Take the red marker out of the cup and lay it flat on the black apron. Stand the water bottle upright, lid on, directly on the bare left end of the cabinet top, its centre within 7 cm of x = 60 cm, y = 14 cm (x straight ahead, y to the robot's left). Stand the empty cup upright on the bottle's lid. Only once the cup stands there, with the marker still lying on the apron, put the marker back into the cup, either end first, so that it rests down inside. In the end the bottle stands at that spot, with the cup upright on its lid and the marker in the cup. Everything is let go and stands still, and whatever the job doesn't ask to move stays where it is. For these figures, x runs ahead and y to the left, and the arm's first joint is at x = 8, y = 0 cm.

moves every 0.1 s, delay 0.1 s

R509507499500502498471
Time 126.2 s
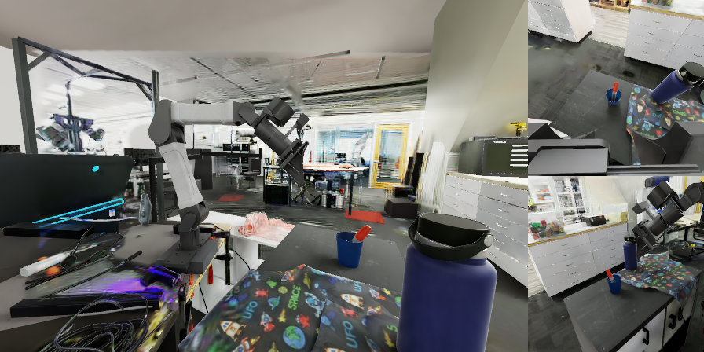C506 R527521383575566494492499400073

R518515499499504495471
R528525498499506493483
R532539498498508493505
R531541497498508495500
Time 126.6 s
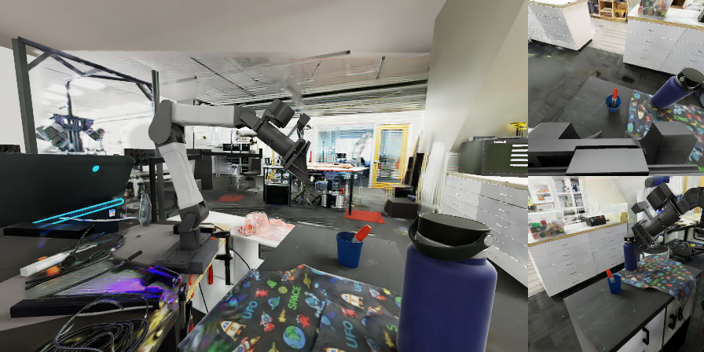C506 R532522383580560491490499401044

R535542496498509494500
R537540495498509492500
R534537496498509492500
R534539496499509492500
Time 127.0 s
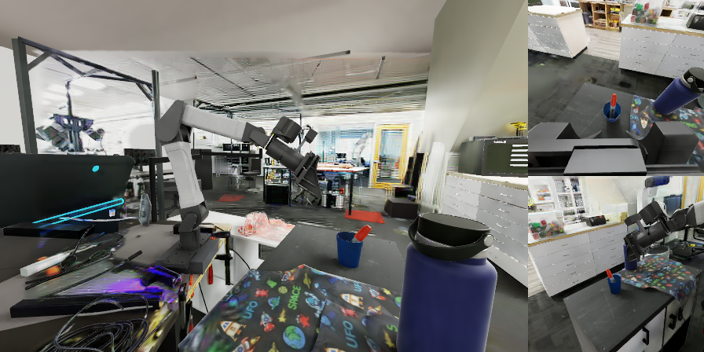C506 R542531382583553485483499401044

R533538496499509492500
R530537496499509493500
R520531497499507496500
R515528498499506497500
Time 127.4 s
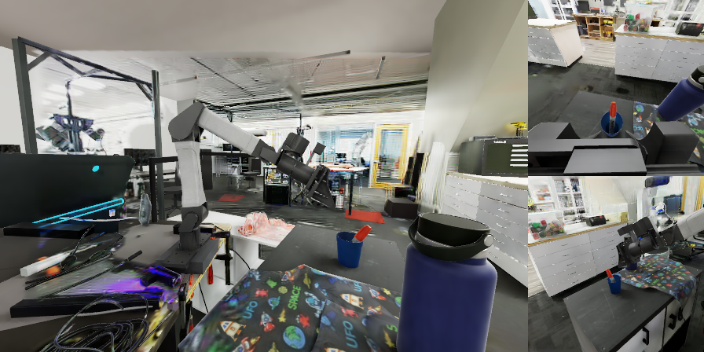C506 R552539382587545478476499403044

R513526498499506497500
R511531499499505499500
R507536499499505501500
R504535499499504502500
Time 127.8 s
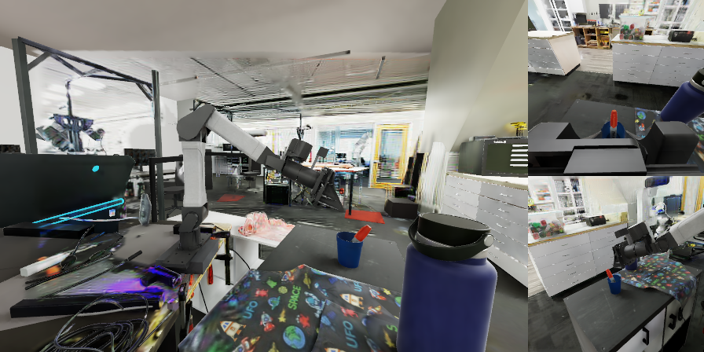C506 R558540381589538474472500404044

R502533499499504503500
R502531500500503503500
R501532500500503503500
R501533501500503504500
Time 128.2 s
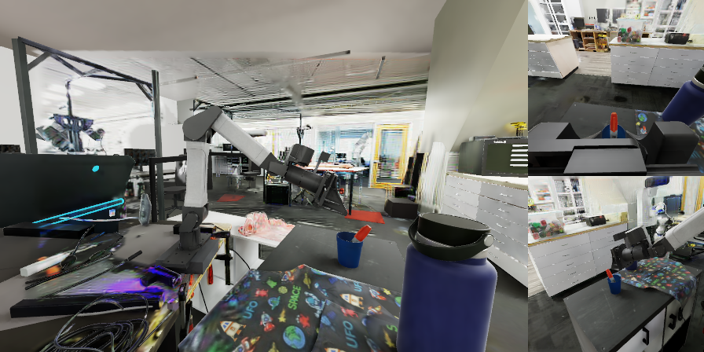C506 R561542381590535472470501405044

R499532501500503504500
R496531501500502505500
R494529501500502506500
R493529501500501506500
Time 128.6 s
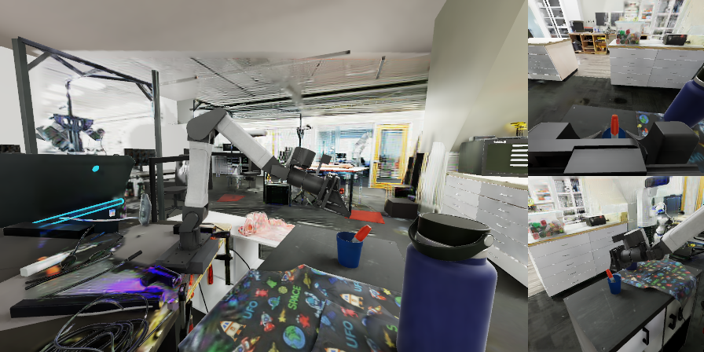C506 R563543381590532471468502405044

R492530501500501507500
R492530501500501507500
R493528501500501507500
R495518501500501505500
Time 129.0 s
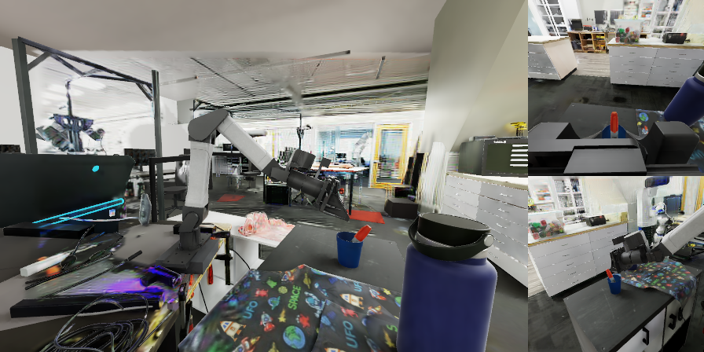C506 R562547381589535470468501405044

R498507500
hold
hold
hold
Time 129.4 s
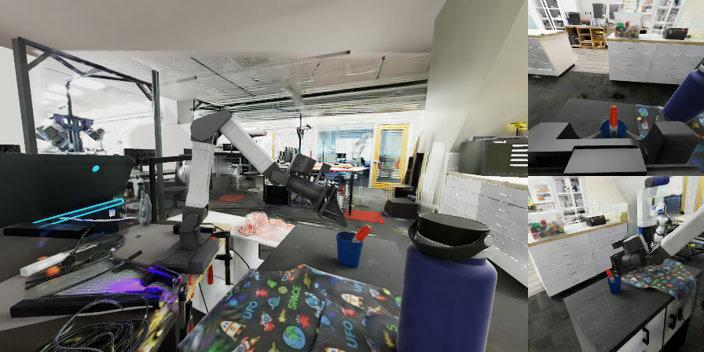C506 R561550381588537469467500406044

R506504498
R513508495
R520512493
R526506492
R529495491501499495500
R526485491501499493500
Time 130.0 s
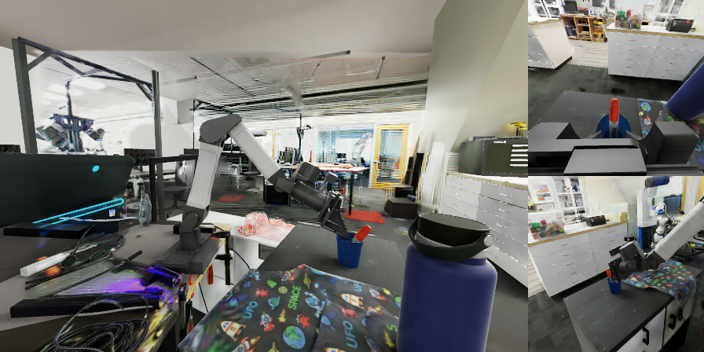C506 R563559381585543469467497406044

R524483492501499492500
R523486493500499493500
R522489495500498494500
R521490494500498495500
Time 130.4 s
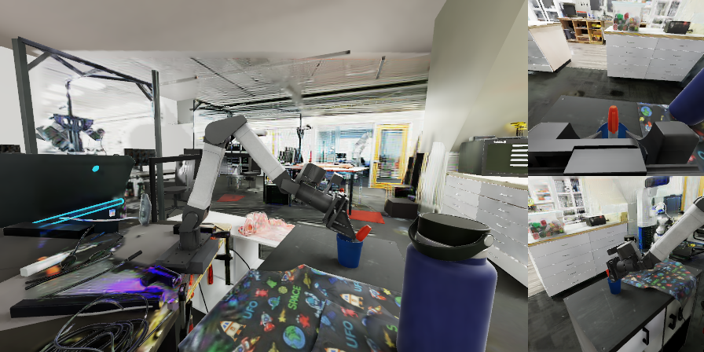C506 R567559379585541468465498406044

R520489493501498495500
R520487493501498495500
R518487494500498495500
R516487496500498495500
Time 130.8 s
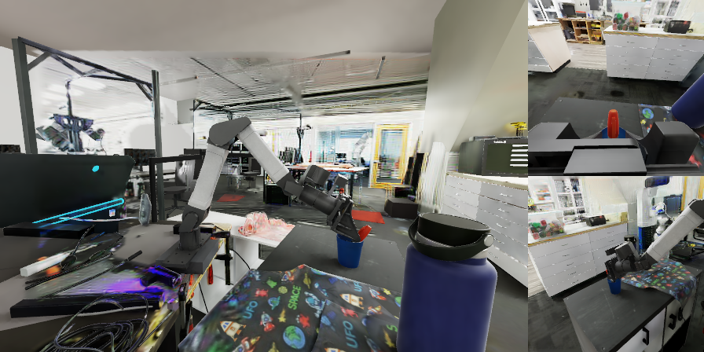C506 R570560378585541467465499406044

R514488497500498496500
R513488497500498496500
R513488496500498496495
R512489496500498496495
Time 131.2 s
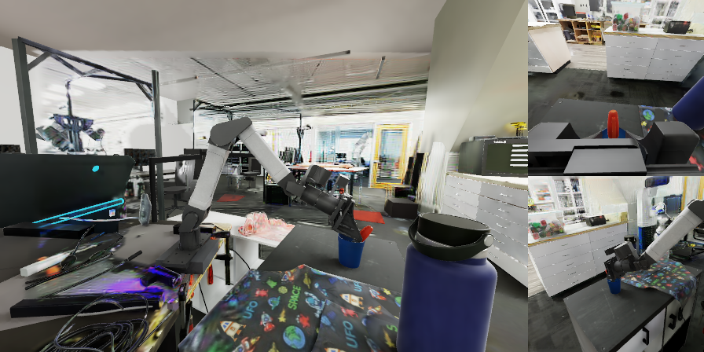C506 R571560377585541467465499406043

R512489497500498496492
R510490497500498496492
R507493498500498497492
R504496500500498499492
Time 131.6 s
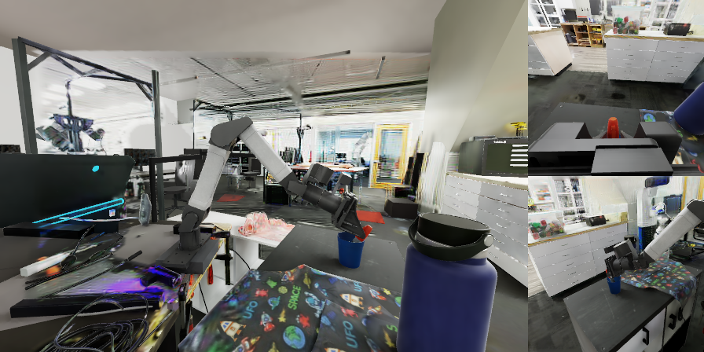C506 R573558377587538468465500406027

R501499500500499500492
R500501500500499501492
R499501500500500501492
R499501500500500501495
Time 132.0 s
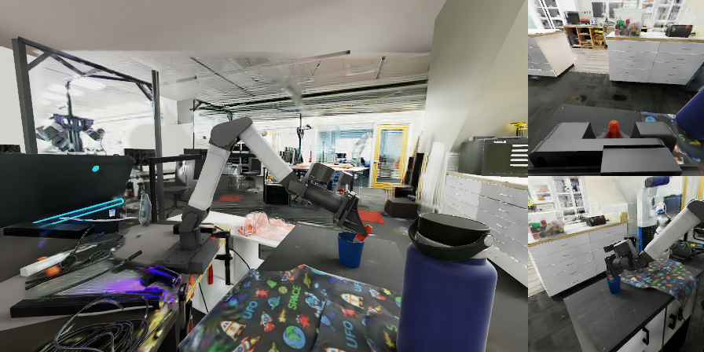C506 R574557377588537470467501406019

R499501499500501501492
R499501499500501500495
R499501500500500501495
R499501499500500501506
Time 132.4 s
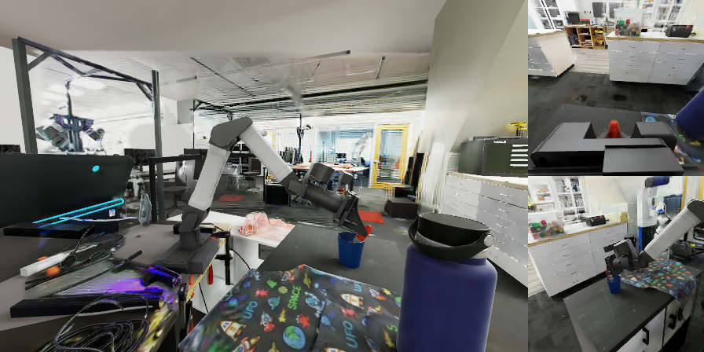C506 R574557377588537470467501406018

R499501499
R499502499
R499502500
R499502500
R499490500
R499478500
R505460500500499504500
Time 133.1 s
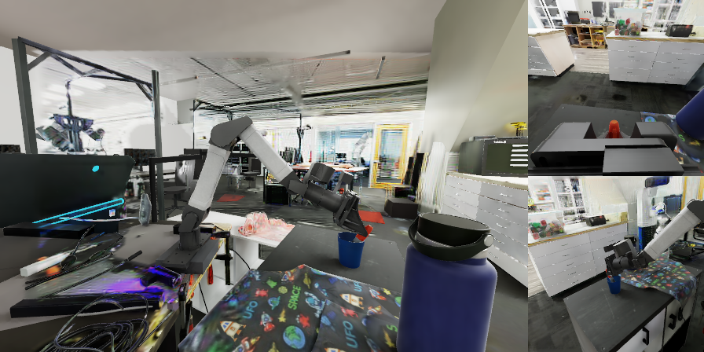C506 R574556377587538470467501406018

R509443499500498506500
R511434498501496509500
R507438497502494513500
R483470492502492521500
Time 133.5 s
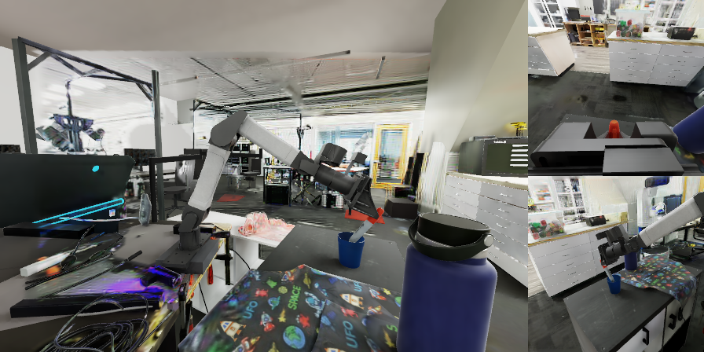C506 R582539376587540471468500405018

R463505487503490528500
R447542485503489533500
R442552487504489534500
R451539492503490526500
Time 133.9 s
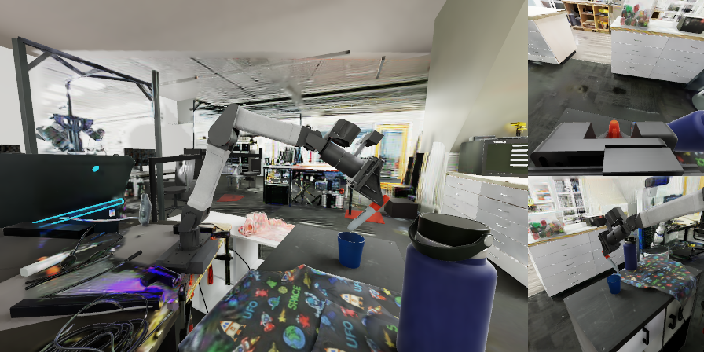C506 R577534369580556477475496403018

R455533496503489522500
R456531495503489521500
R458530494503490520500
R455532491504491520500
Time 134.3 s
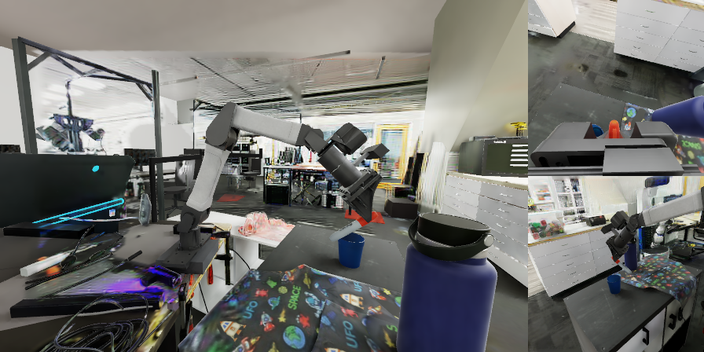C506 R566543364568572484483494402018

R455534491504490521500
R457535493504490520500
R456538493504490522500
R455542493504490523500
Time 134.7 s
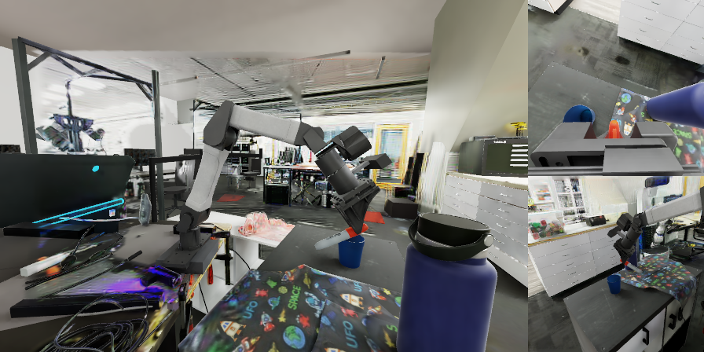C506 R557548358557581490491494401018

R456541494504491522500
R455539493504491522500
R455537492504490522500
R457535493504491521500
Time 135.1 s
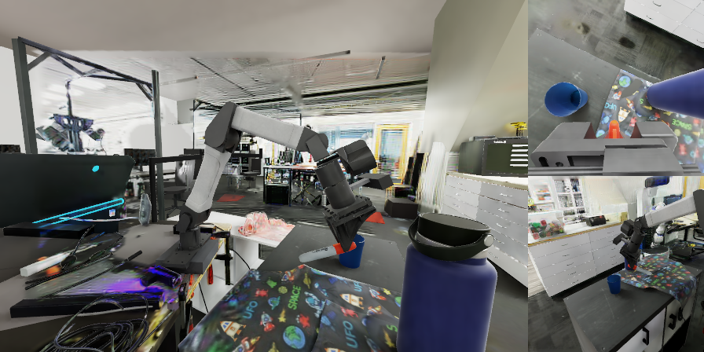C506 R547557353542590495498495400018

R457536492505491521500
R461533493504491519500
R466528495504492516500
R473525498503494512500
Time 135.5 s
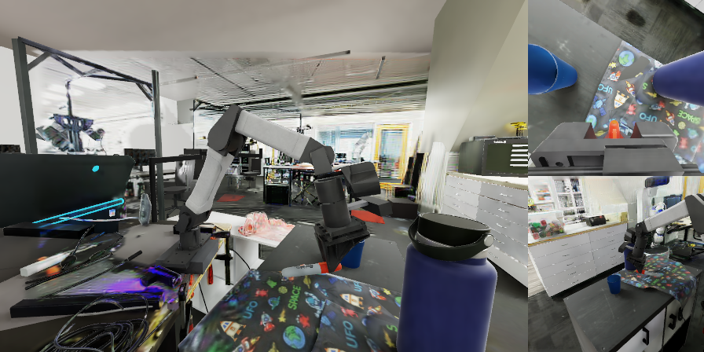C506 R537567348526597500506499400018

R479523501502495509500
R483522503502496508500
R485521504502497507500
R487521504502498506500
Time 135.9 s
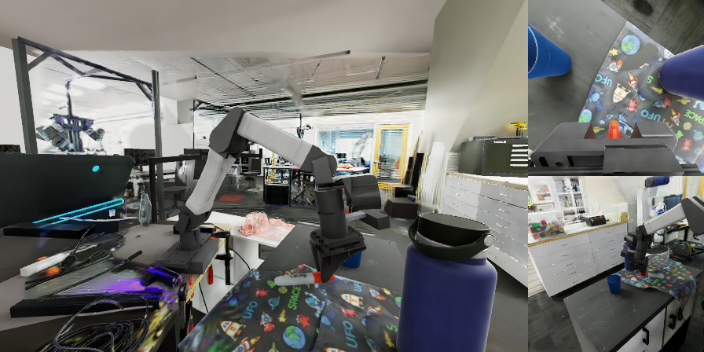C506 R534571347520598502510500401018

R488519504501499505500
R490518503501500503500
R492519502
R494519501
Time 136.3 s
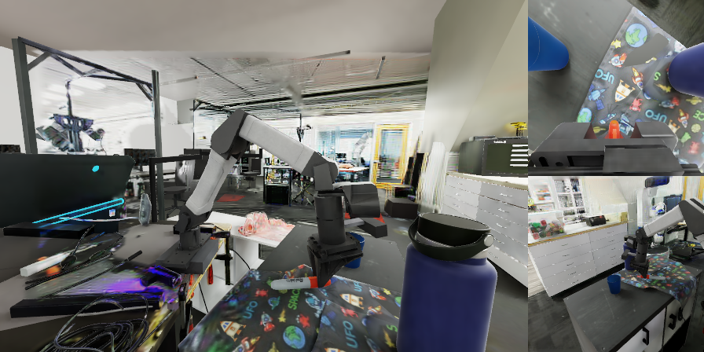C506 R532574347516599504511502401018

R497518501
R498514501
R498512501
R498510501
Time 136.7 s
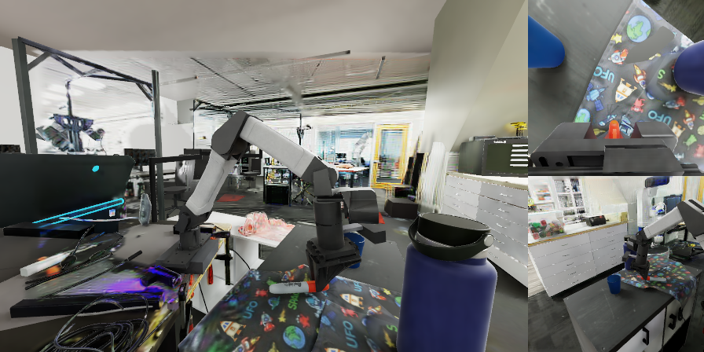C506 R531577347516599504511502401018

R497510501
R496510502
R496510502
R497507501
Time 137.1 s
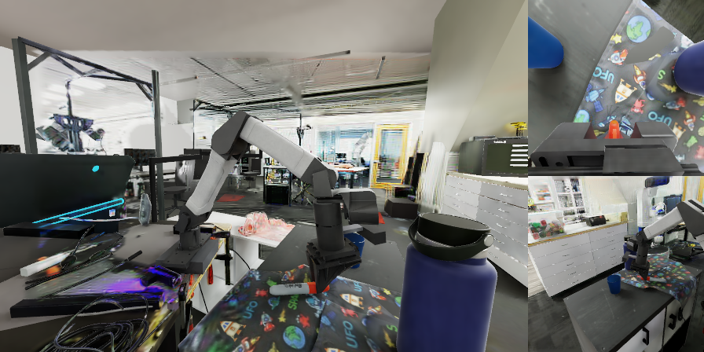C506 R531578347516599504511502401018

R500503500
R502501499
hold
hold
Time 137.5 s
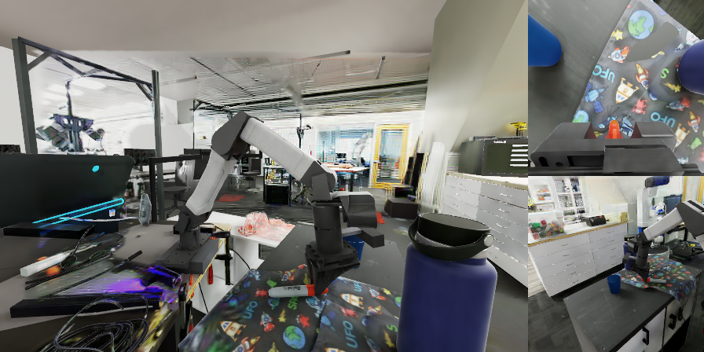C506 R531579347516599504511502401018

hold
hold
R499500501500499501527
R499499501500500501527
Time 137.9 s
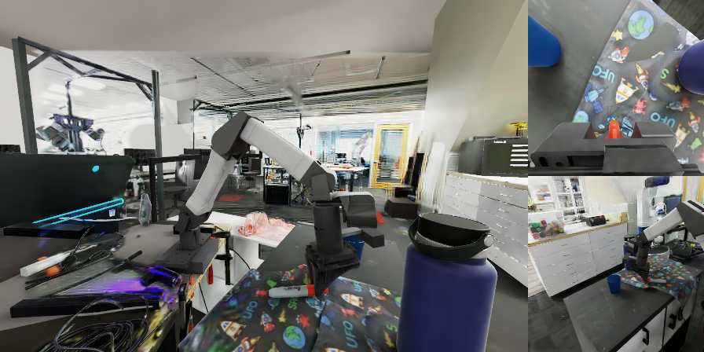C506 R531579347516599504511502401022

R499499500500500501518
hold
hold
hold
